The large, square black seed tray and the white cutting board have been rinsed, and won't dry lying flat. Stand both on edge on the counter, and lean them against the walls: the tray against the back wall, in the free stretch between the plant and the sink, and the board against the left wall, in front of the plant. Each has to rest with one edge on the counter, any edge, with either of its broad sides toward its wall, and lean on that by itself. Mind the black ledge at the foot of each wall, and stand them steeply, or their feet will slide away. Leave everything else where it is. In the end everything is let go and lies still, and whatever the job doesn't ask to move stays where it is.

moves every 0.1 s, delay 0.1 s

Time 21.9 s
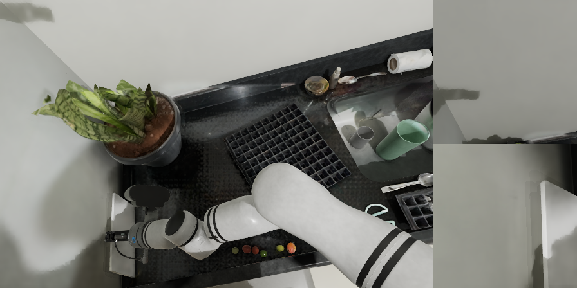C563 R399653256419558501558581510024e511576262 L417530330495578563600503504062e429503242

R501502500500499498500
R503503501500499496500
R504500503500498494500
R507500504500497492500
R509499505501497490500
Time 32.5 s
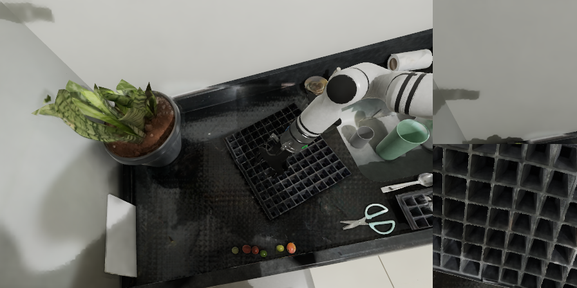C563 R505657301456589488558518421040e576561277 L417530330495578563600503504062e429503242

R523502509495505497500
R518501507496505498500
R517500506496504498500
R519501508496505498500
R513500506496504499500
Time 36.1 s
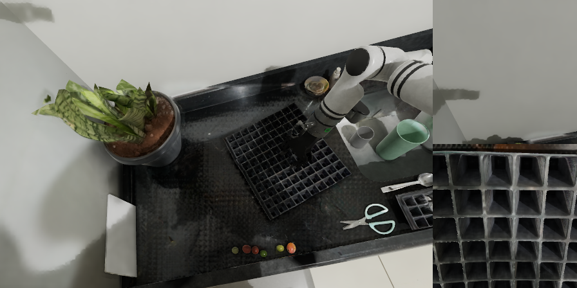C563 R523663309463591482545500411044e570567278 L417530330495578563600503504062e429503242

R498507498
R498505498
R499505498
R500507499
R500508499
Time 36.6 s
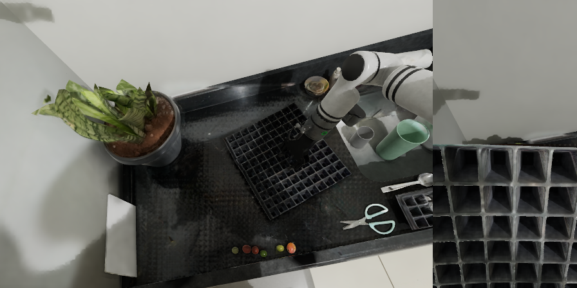C563 R522666308463591482545500411044e569568278 L417530330495578563600503504062e429503242

R500508499
R499508499
R500508499
R500506499
R500505499
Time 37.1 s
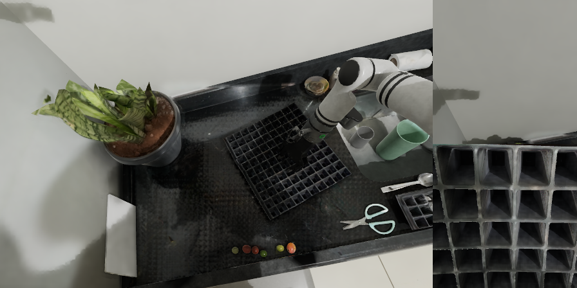C563 R522669308463591482545500410044e567570278 L417530330495578563600503504062e429503242

R500503499500500500460
R501502499500500500460
R501501499500500500469
R501501500500500499471
R501501500500500499471
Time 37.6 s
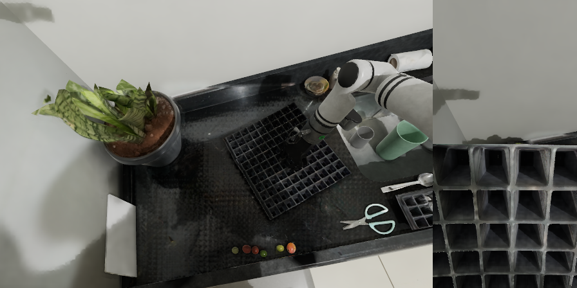C563 R521670308463591482544501410031e567571277 L417530330495578563600503504062e429503242

R501501500500500500471
hold
hold
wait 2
R500497500
R500494500
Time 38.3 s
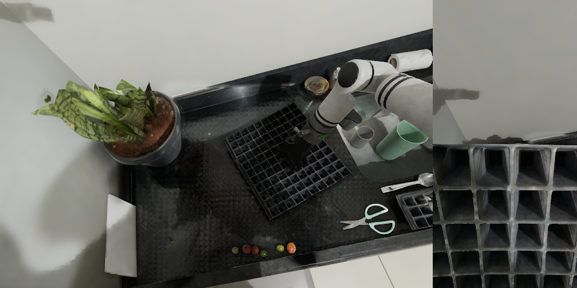C563 R522670307463591482545500410031e568571277 L417530330495578563600503504062e429503242

R499488502501500500490
R498484504503501501490
R496481509507502503490
R495481513510504504490
R493482518514505506490
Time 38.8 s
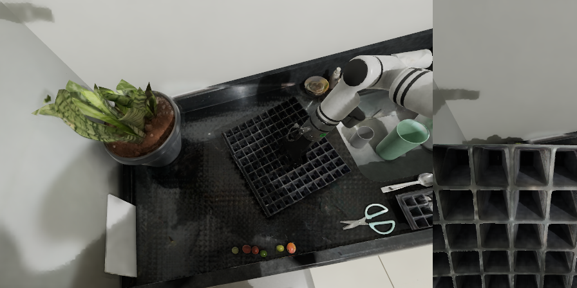C563 R520664309461591489542507410031e575566276 L417530330495578563600503504062e429503242

R491484520517505507490
R491485522517506506490
R491485523517505506490
R490485525518504506490e517503486
R490486526518505505490e512505489
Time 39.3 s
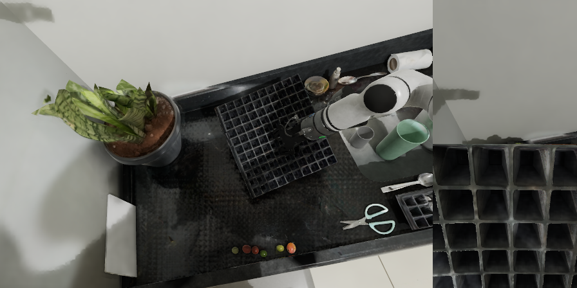C563 R514657319451586516532535412031e587562271 L417530330495578563600503504062e429503242

R488486527518504505490
R487486527518503505490
R486487530518504505490
R484489529518503504490
R484491529518503504490
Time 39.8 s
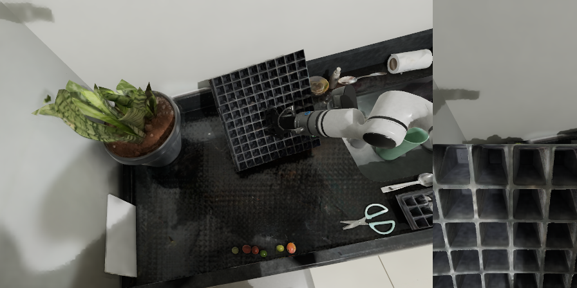C563 R508649336446568549518566427030e590569265 L417530330495578563600503504062e429503242

R486496528517504504490
R489500529517504503490
R488499530517503504490
R489500528516501504490
R491501524513501504490
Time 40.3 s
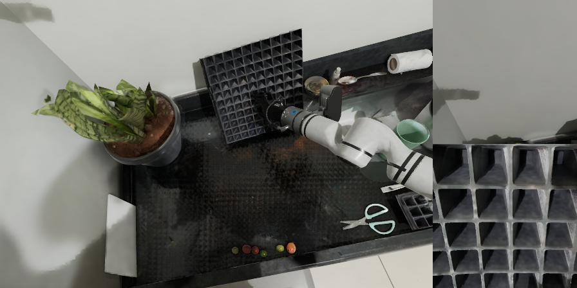C563 R502646353445544571510588453030e581592256 L417530330495578563600503504062e429503242

R494501519510501503490
R494501516508500502490
R494500514507500502490
R495499512506500502490
R495500510505500501490
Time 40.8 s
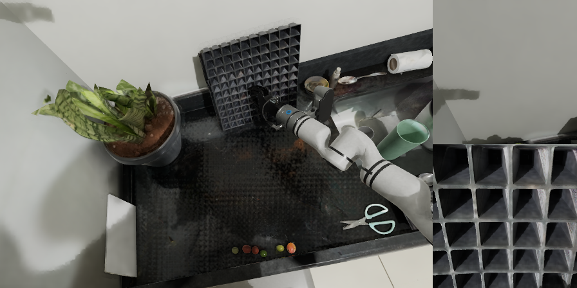C563 R500647362445530578506595468030e570599255 L417530330495578563600503504062e429503242

R497499508504500501490
R497500505503500501490
R498501506
R497502506502500501490
R498501504
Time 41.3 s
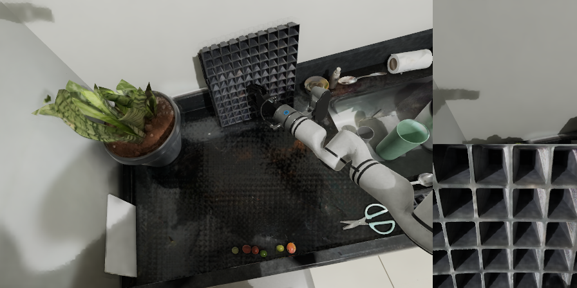C563 R499648365444525579505596473030e565600257 L417530330495578563600503504062e429503242

R499502502
R500503502
R500503502
R501503501
R502503500
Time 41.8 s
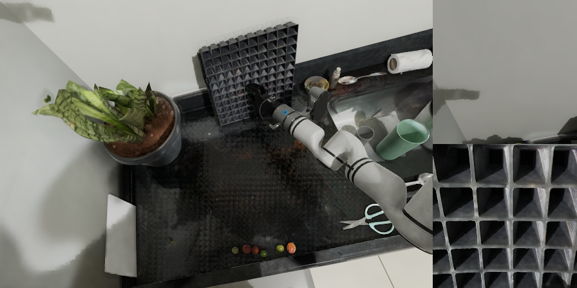C563 R498648366444523579504597475030e562600258 L417530330495578563600503504062e429503242

R502503500
R502502500
R502502500
R502502500
R502502500
R502502500
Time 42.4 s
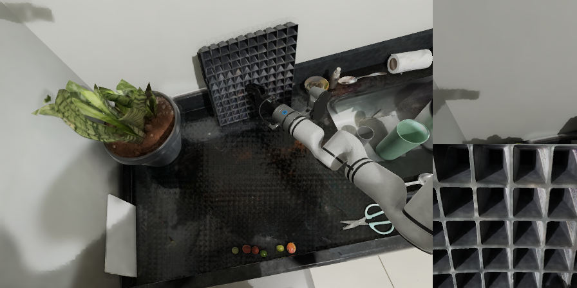C563 R498648366444523579504597475030e562600258 L417530330495578563600503504062e429503242

R502502500
R501502500
R501502500
R501502500
hold
R501501500500500500514
R501501500500500500513
R501501500500500500510
R498498500
R497497500
R497497500
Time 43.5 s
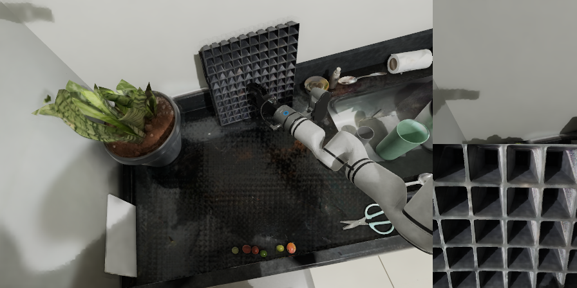C563 R499650366444524580505596474042e562600258 L417530330495578563600503504062e429503242

R497497500
R497498500
R498498500
R499498501
hold
hold
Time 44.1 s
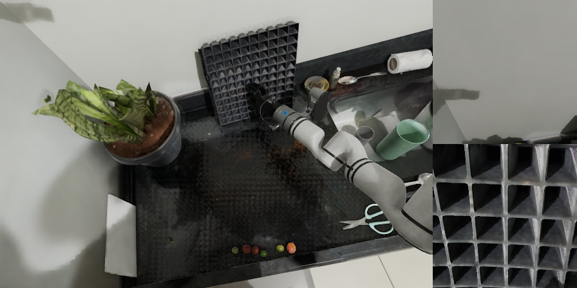C563 R498649366444524579504597474042e561600258 L417530330495578563600503504062e429503242

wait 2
R501499498
R502498496
R505497490
R508496485
R512493478
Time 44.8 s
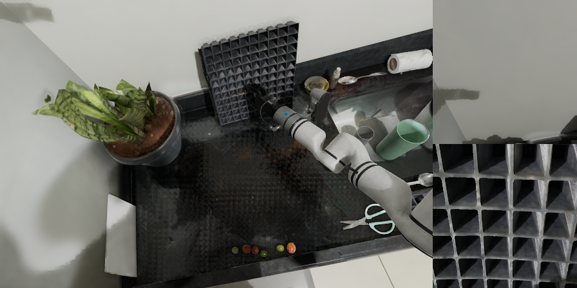C563 R498647363443523579504597475042e565601255 L417530330495578563600503504062e429503242

R514492476
R512495482
R509496485
R507495485
R507496487
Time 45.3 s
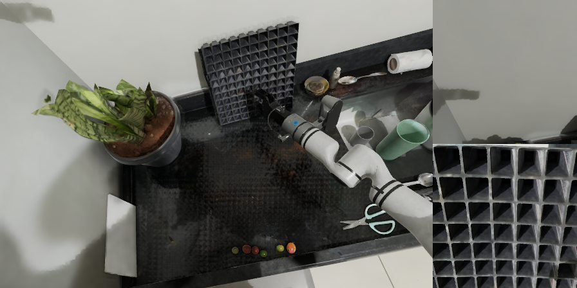C563 R502644354444523579504597475042e574603246 L417530330495578563600503504062e429503242

R506498489
R505498491
R504499493
R504499494
R503498493
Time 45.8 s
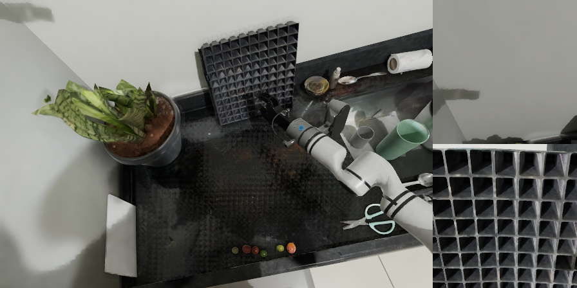C563 R505641349444523579504597474042e578604240 L417530330495578563600503504062e429503242

R504498493
R504499494
R503501497
hold
hold
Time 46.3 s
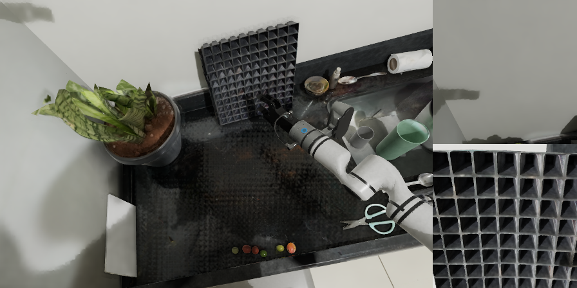C563 R506640347444523579504597474042e580604238 L417530330495578563600503504062e429503242

hold
hold
hold
hold
hold
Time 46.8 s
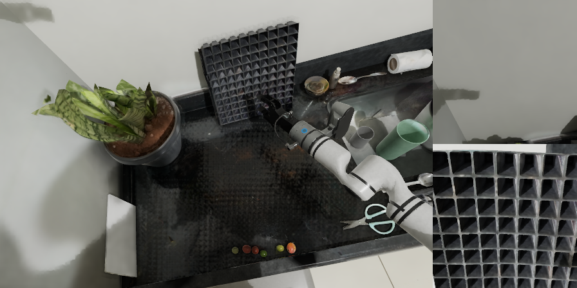C563 R506640347444523579504597474042e580604238 L417530330495578563600503504062e429503242

hold
hold
hold
hold
hold
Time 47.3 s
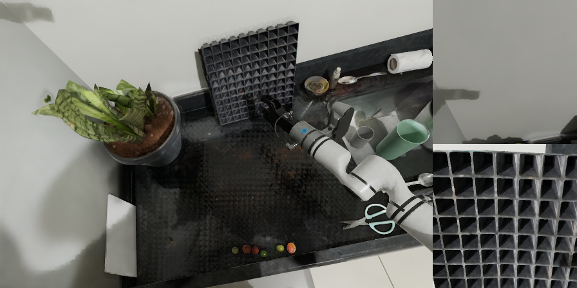C563 R506641347444523579504597474042e580604238 L417530330495578563600503504062e429503242

hold
hold
hold
hold
hold
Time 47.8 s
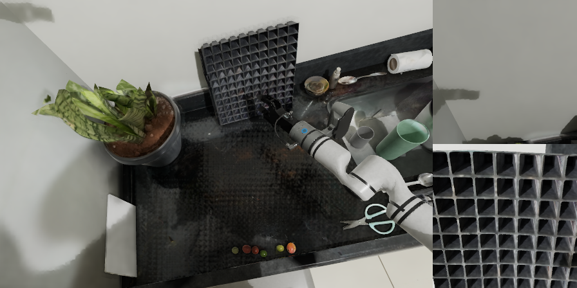C563 R506641347444523579504597474042e580604238 L417530330495578563600503504062e429503242

done
